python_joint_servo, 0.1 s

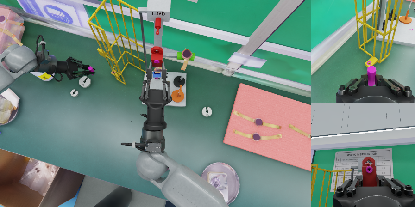R joints -24 41 -43 120 26 15 59, 542 -69 435, 88 22 41, 22 -97 6, 30. L joints 3 -31 48 -76 -45 15 41, 570 230 95, 35 -62 -70, -87 -50 0, 17. Camera 295 -137 997, 23 7 -97, 28 -96 0
right.servo_j([-0.415, 0.715, -0.755, 2.093, 0.454, 0.261, 1.036])
right.gripper.move(0.030)
left.servo_j([0.047, -0.549, 0.834, -1.320, -0.781, 0.258, 0.714])
left.gripper.move(0.017)

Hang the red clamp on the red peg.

right.servo_j([-0.404, 0.727, -0.749, 2.077, 0.466, 0.267, 1.024])
right.gripper.move(0.000)
left.gripper.move(0.000)
